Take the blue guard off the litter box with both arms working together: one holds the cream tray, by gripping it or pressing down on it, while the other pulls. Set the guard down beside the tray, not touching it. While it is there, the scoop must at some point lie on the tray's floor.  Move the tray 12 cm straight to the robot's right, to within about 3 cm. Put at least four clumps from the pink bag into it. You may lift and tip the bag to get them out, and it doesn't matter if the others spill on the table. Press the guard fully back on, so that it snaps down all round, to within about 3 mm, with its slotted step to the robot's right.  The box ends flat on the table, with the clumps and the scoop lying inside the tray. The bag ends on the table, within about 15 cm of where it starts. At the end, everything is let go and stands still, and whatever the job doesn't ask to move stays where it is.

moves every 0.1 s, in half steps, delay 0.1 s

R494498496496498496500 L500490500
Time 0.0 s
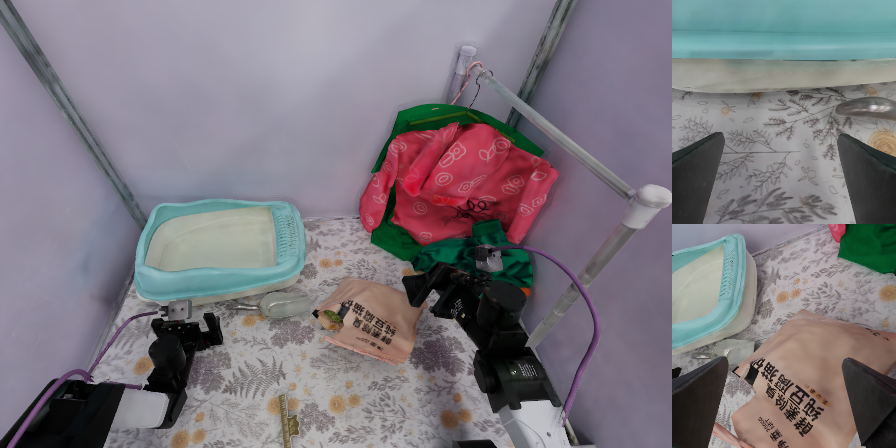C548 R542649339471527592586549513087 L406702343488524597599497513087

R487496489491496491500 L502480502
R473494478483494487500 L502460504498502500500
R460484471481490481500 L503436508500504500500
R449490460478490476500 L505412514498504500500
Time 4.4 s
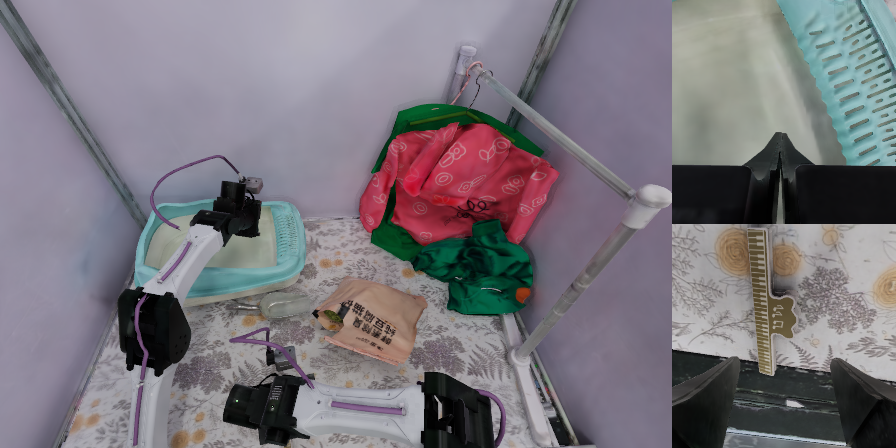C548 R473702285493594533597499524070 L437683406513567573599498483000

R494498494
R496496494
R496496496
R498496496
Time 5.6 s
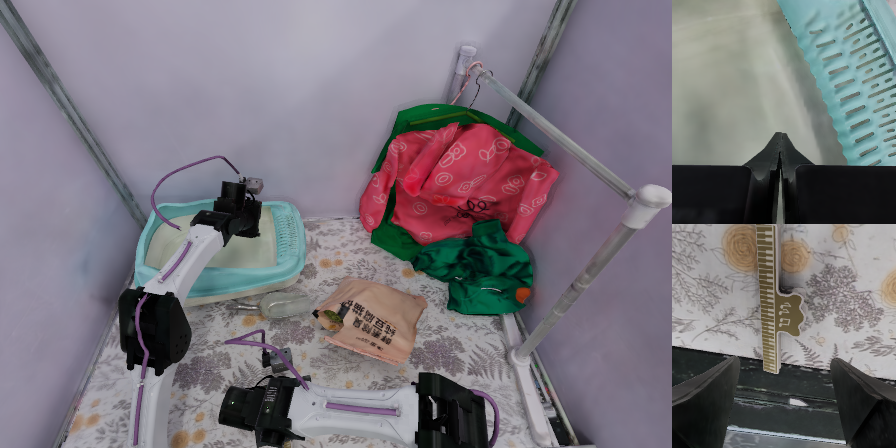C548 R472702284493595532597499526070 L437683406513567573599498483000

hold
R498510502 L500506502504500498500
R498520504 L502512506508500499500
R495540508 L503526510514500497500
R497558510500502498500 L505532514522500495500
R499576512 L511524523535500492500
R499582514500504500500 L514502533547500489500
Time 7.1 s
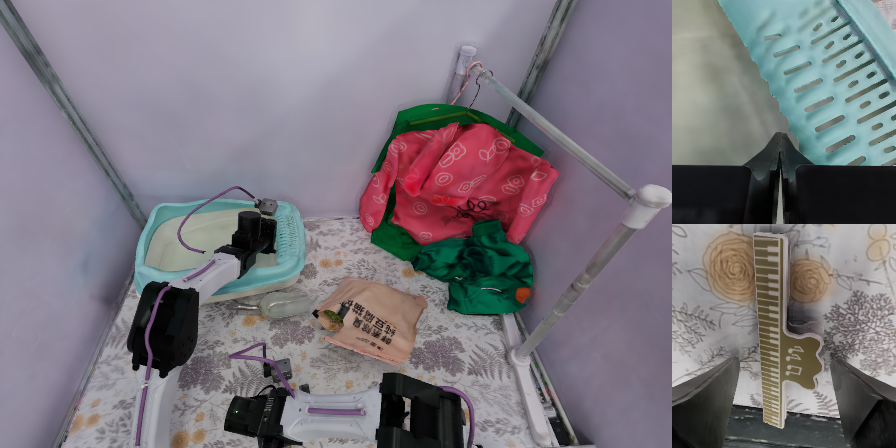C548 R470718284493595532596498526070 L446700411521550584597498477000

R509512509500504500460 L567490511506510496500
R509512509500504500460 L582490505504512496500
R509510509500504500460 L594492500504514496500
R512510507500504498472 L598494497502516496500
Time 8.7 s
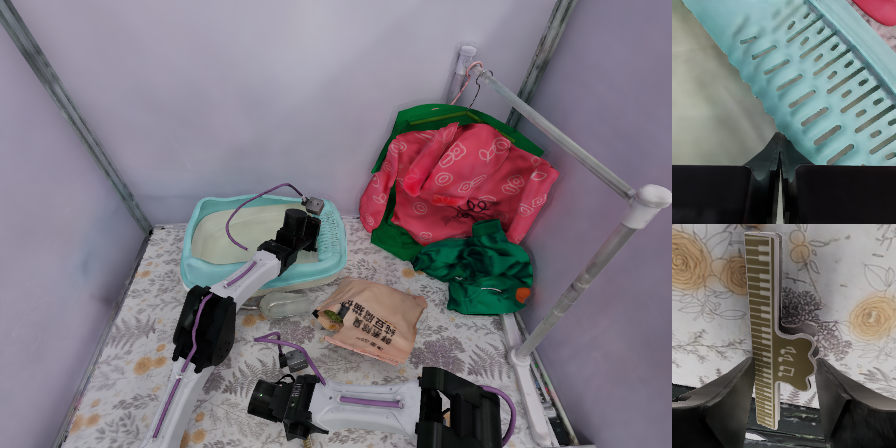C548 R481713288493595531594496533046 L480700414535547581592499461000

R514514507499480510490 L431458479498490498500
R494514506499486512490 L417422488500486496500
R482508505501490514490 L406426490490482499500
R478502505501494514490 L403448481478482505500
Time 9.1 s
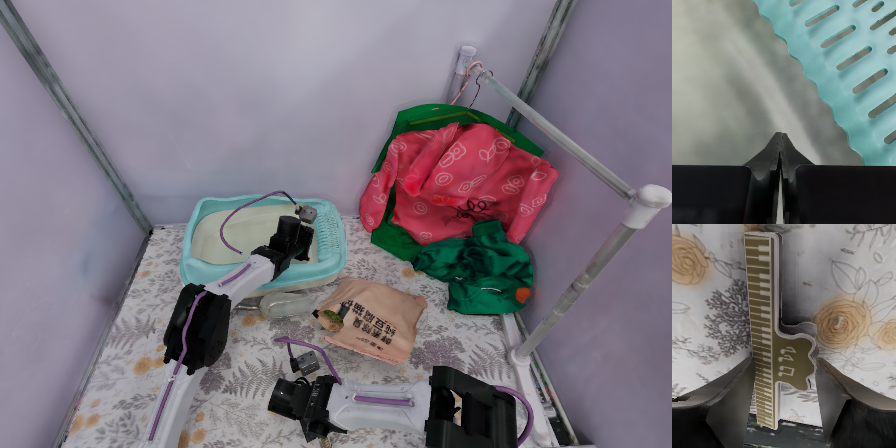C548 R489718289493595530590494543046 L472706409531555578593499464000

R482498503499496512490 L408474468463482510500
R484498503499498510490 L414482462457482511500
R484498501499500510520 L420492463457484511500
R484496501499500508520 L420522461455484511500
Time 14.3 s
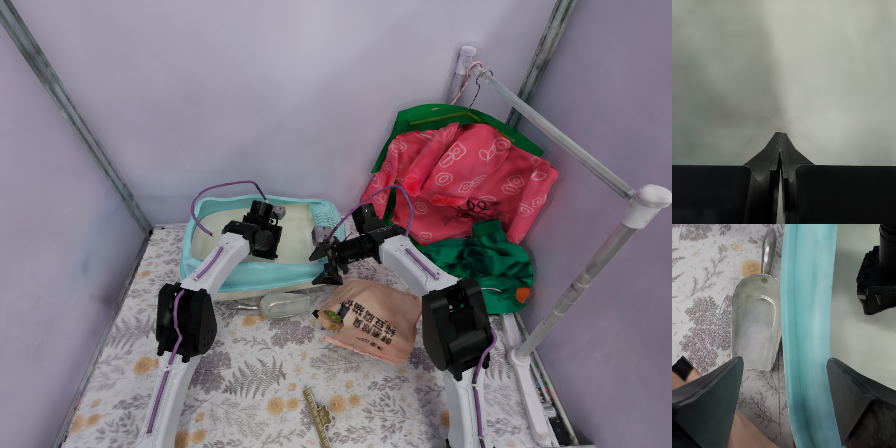C548 R479679365407537491483481597065 L446711402514583554598498478000

R490486501499490510500
R492482499499490510500
R494480494497492508500
R495480492497492508500
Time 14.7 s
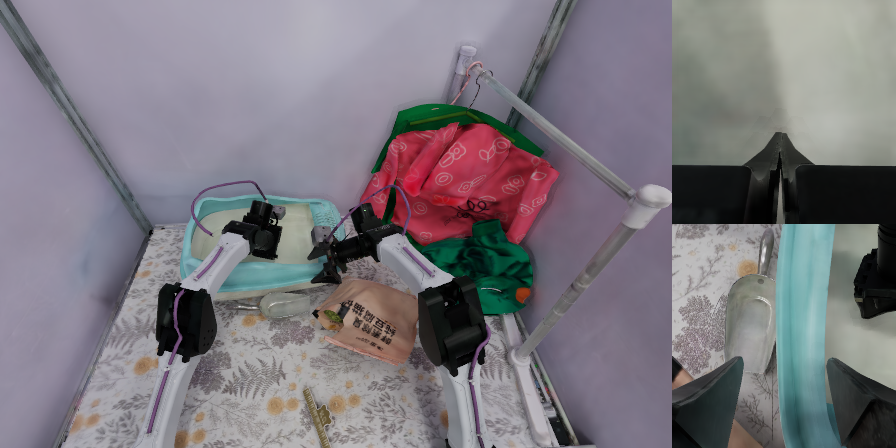C548 R478680367407536490481480596065 L446711402514583554598498478000

R497480492497494508500
R496480494497494508500
R496484494498494506500
R498488496498496504500
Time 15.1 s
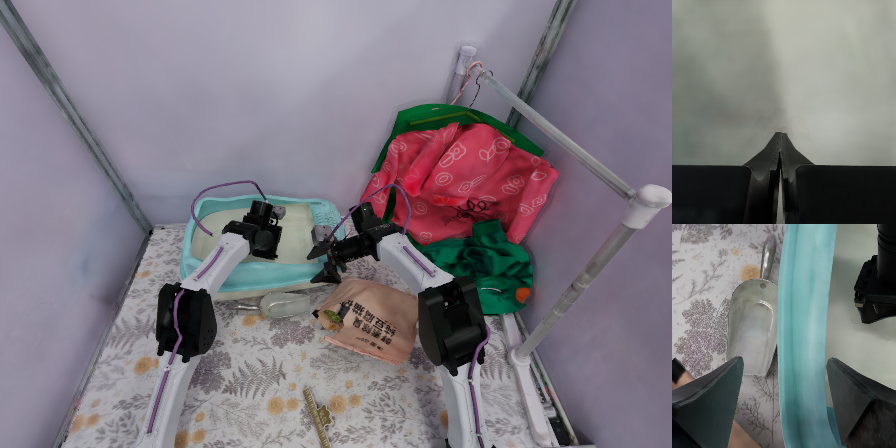C548 R478679366407534488480480596065 L446711402514583554598498478000

R498496496
R500504496
R500504498
hold
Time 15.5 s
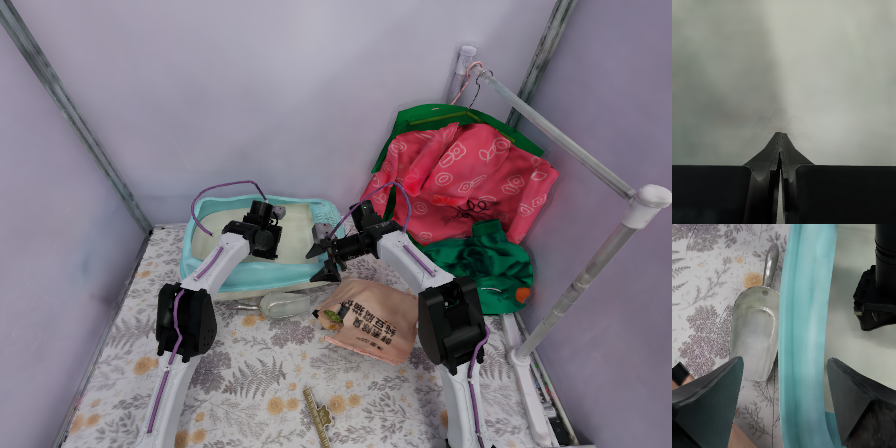C548 R478677366406532486479480596065 L446711402514583554598498478000

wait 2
R498508506 L502506502502500500500
R497514510 L502510506504500500500
R493524516498500498500 L503518514508500499500
R491530521 L504516524512500499500
R486534525498498498500 L508514533516500497500
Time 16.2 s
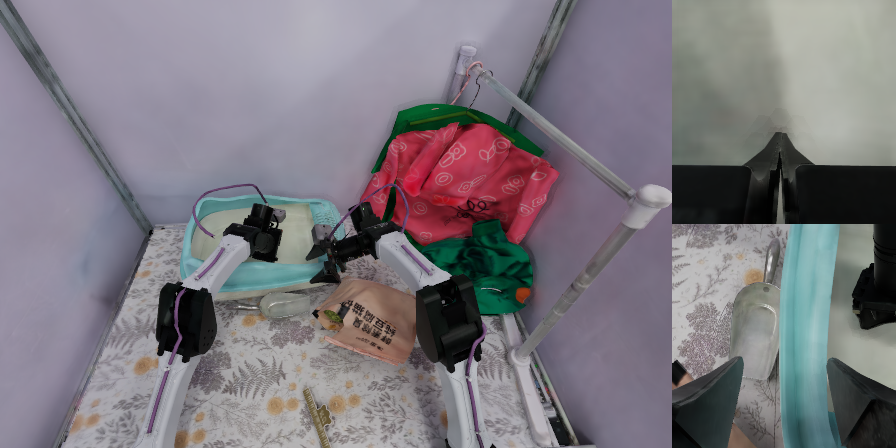C548 R477680366407532485479482596065 L446713401513584552598498478000

R486536523 L510510537518500497500
R485536521498498498500 L506510530516500497500
R483536513 L504510524512500499500
R484528507498498498500 L503514514506500498500
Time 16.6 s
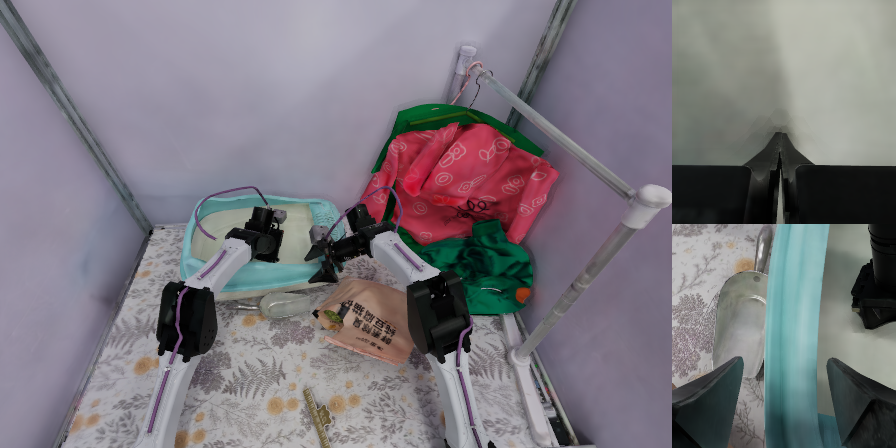C548 R476686370407533485478484596065 L446716404515581557598498478000

R484522505 L500520504
R485512507 L496530494496500502500
R484508505 L495542486492500503500
R486502503 L493550478486500505500
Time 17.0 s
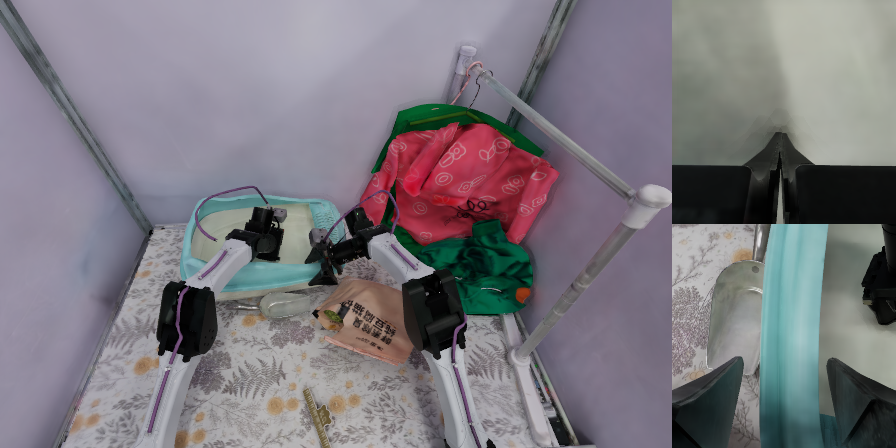C548 R475692372407534484478487597065 L447716406515579560597498478000

R486498503 L492558471484500505500
R486496501 L490562469482500505500
R486498501 L490568467480500507500
R486498499 L490568465480500507500
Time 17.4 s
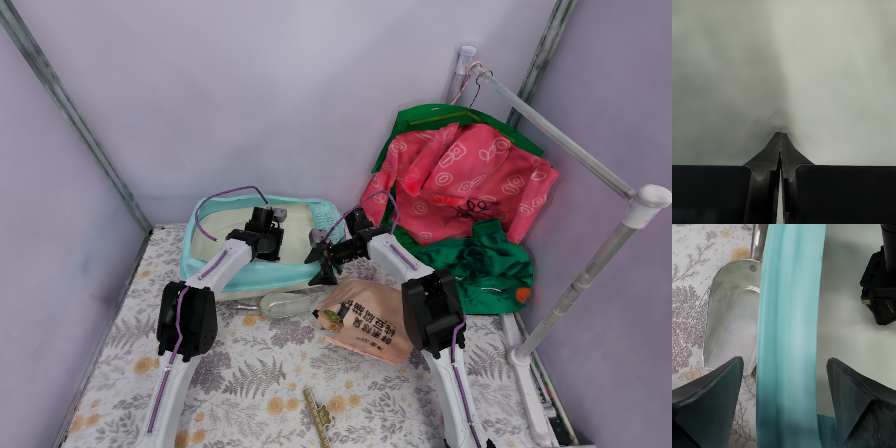C548 R475692372407533484478486597065 L447716406515579560597498478000

R486498499 L490566467480500507500
R488498499502500498460 L490566467480500507500
R490498497500500498460 L490566467480500507500
R494500500500500498460 L490566467480500507500
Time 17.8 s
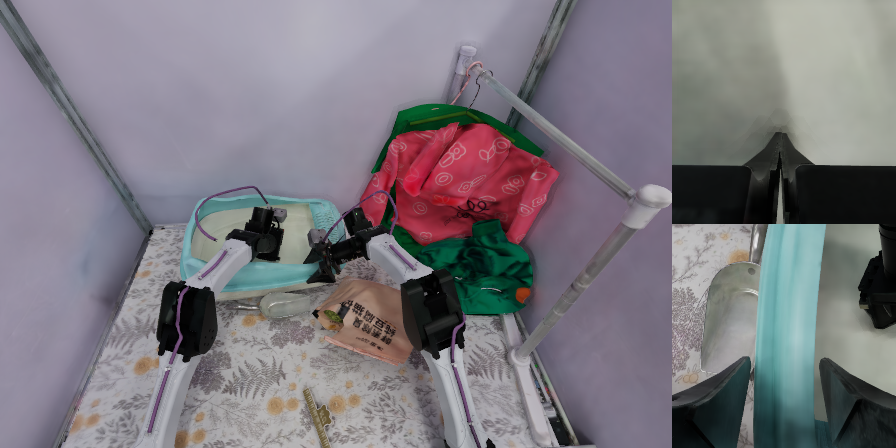C548 R474692372407533484478485596054 L447716406515579560597498478000

R500500504500502498466 L490566467480500507500
R500500504502500498466 L488566467480500507500
R500500504502500498466 L490566465480500507500
L490566465480500507500
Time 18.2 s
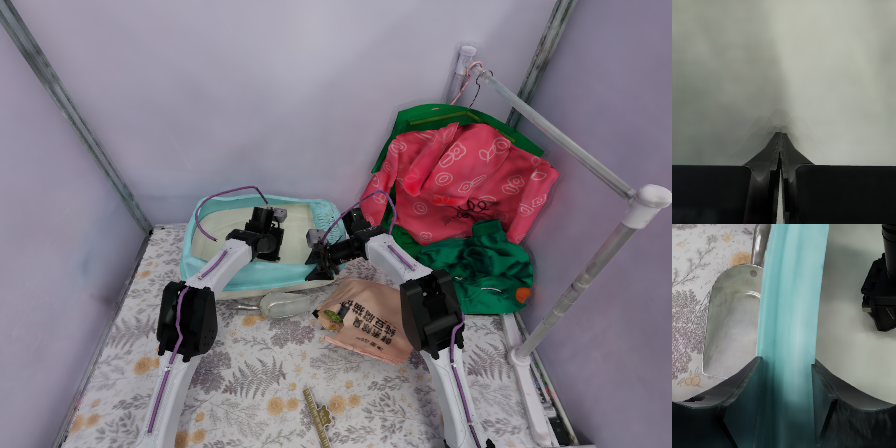C548 R473692372407533483477486596035 L447716406515579560597498478000

L490566465480500507500
R500494502504500498490 L490566467480500507500
R500490502504502496490 L490566465480500507500
R500480502506502494490 L490566465480500507500
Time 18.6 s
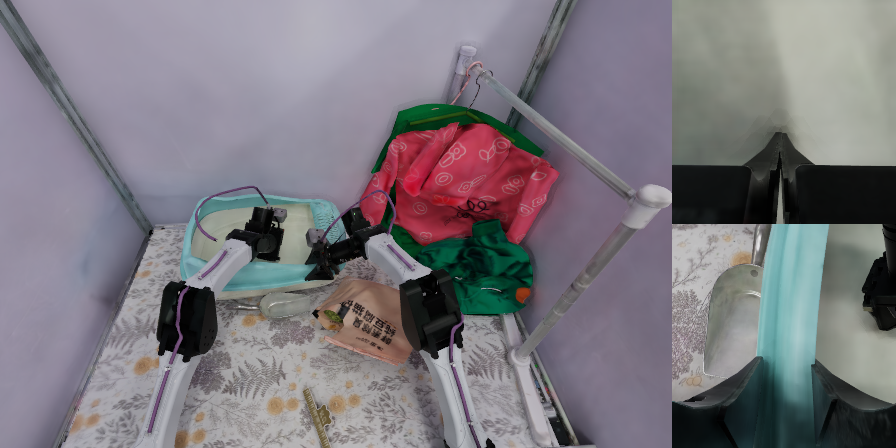C548 R473692372407534483477487597035 L447716406515579560597498478000

R500470500507502490490 L488566467480498507500
R500458498509502489490 L490566465480498507500
R500446498511502489490 L490566465480498505500
R502436498513500489490 L490566465480500505500
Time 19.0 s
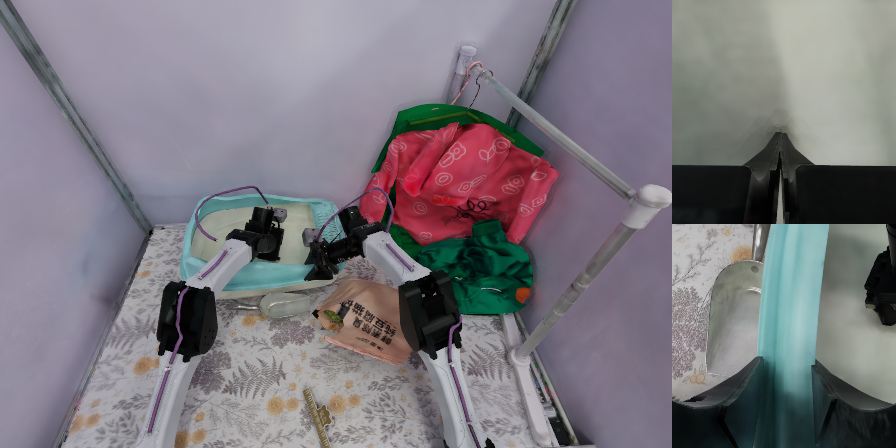C548 R473691371409539484478488597034 L447716406515579560597498477000

R502428496513500491490 L488566465480498507500
R504426496513500493490 L490566465480498507500
R506434498514498497490 L488566467480498507500
R508440501514496499490 L488566467480498505500
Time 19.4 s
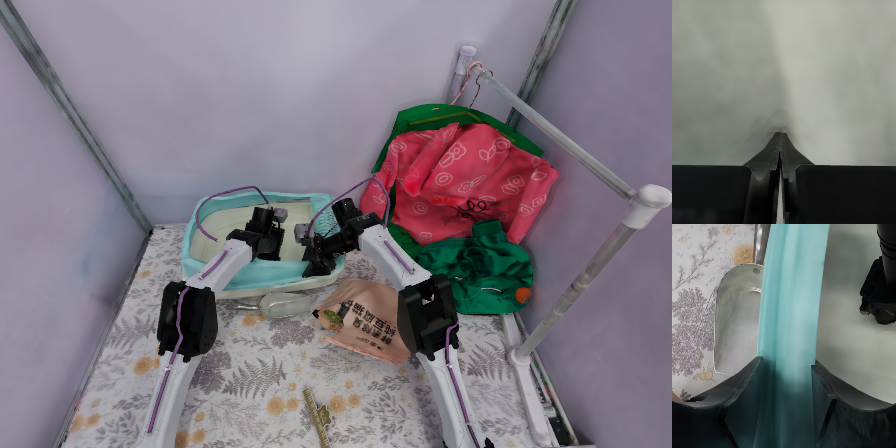C548 R472686370413547486478489597034 L447716406516579560597498477000

R508444501514496499490 L486566467480498505500
R506452500512496501490 L488566465480498505500
R502460498512496501490 L488566465480498507500
R500468496510494503490 L488566465480498507500
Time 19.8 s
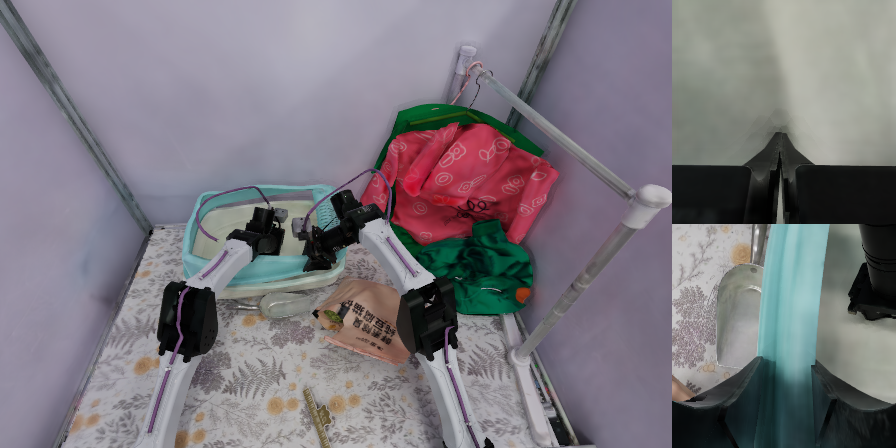C548 R473680371415552488479487597034 L448716406516579560597498477000

R496466498512494505490 L486566467480498507500
R494464498512492505490 L486566467480498505500
R492464497512492507490 L486566465480498505500
R490466499511492509490 L488566465480498507500
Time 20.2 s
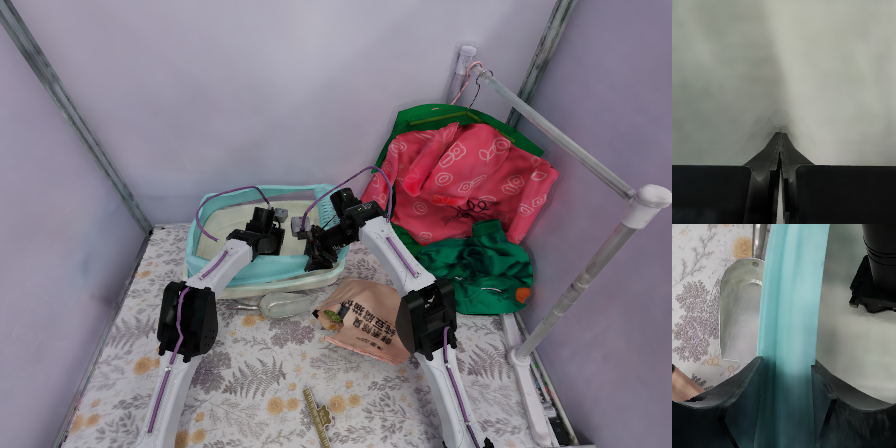C548 R474679370417555489479488597034 L448716406516579560597498477000

R492472497511492511490 L488566465480498507500
R492472499511492511490 L488566465480498507500
R492472499511492511490 L486566467480498505500
R492472499511492511490 L488566465480498505500
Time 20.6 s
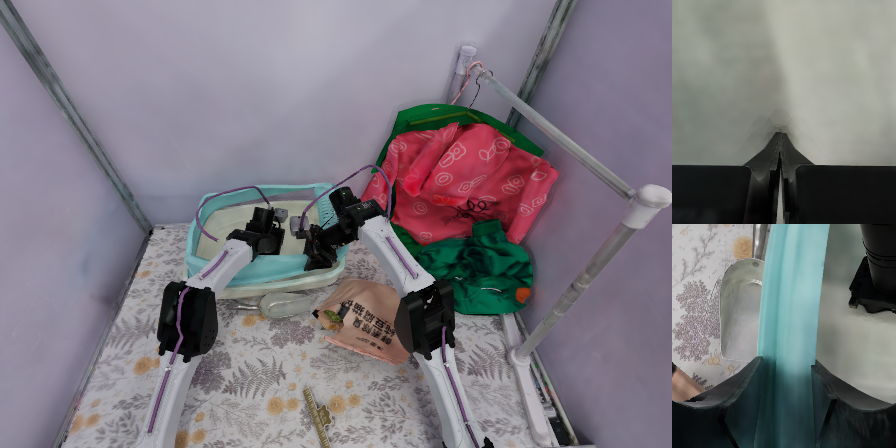C548 R474678370417555489479488597034 L448716406516579560597498477000

R492474499509492511490 L488566465480498507500
R494474500509492511490 L488566465480498507500
R492474497507494511490 L486566465480498507500
R494474498505496508490 L486566467480498505500
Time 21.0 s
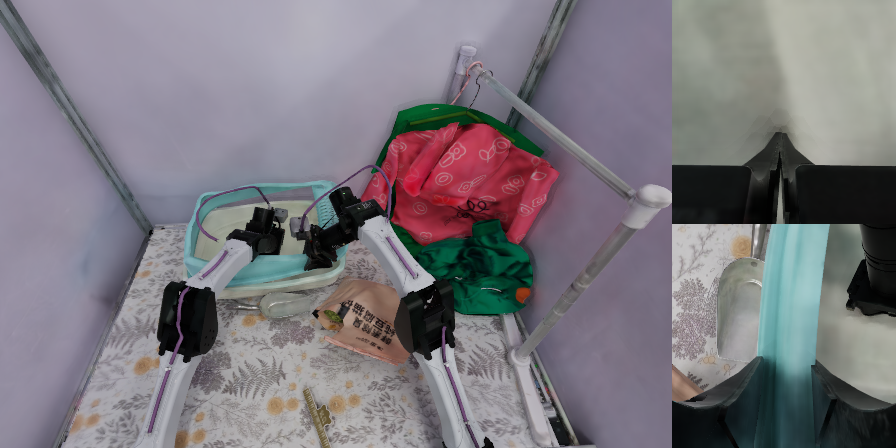C548 R474678370417555489477485596034 L448716406516579560597498477000

R496478498503498508490 L488566465480498505500
R498482498 L488566465480498507500
R500484498 L488566465480498507500
R502482498 L486566467480498507500
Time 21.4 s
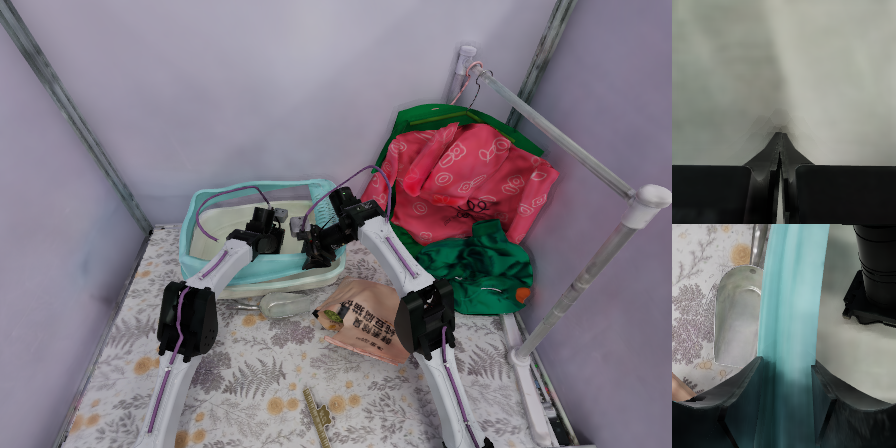C548 R472678370416552488476483596034 L448716406516579560597498477000

R502484498 L486566467480498505500
R504486500 L486566467480498505500
R504494500 L488566465480498507500
L488566465480498507500
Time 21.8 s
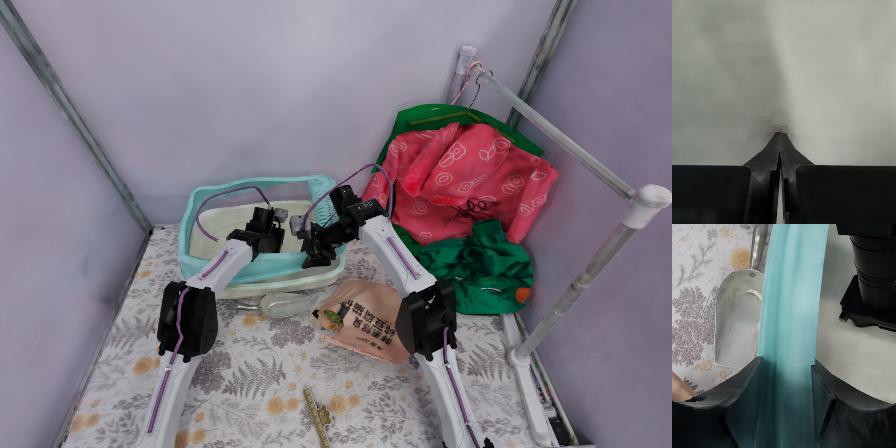C548 R472675370415552489476481595034 L448716406516579560597498477000

L488566465480498507500
L486566467480498505500
R502506498496500502490 L488554471484498505500
R502510496496500504490 L490540475486498505500
R503516492493500508490 L493516484492498503500
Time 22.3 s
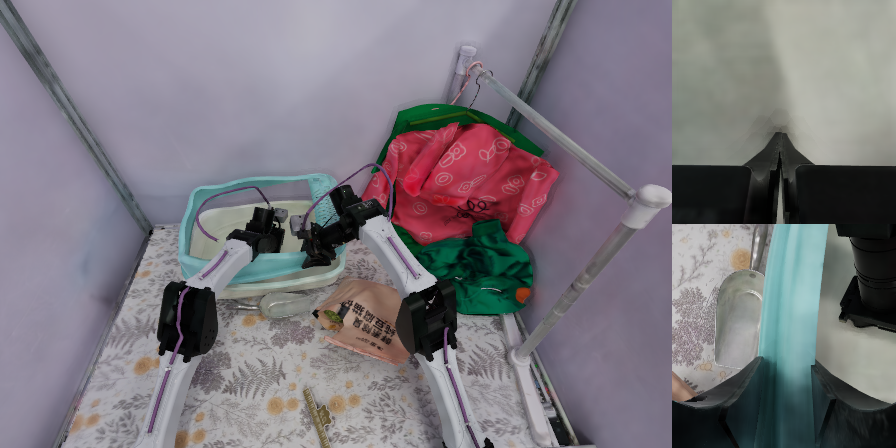C548 R472675370415551488476482595034 L448716406516579560597498477000

R503516492493500512490 L495490492496498502500
R500512496495500512490 L494462496500498500500
R502506502499500514490 L496432500506498498500
R501502508501500512490 L496416502510498499500
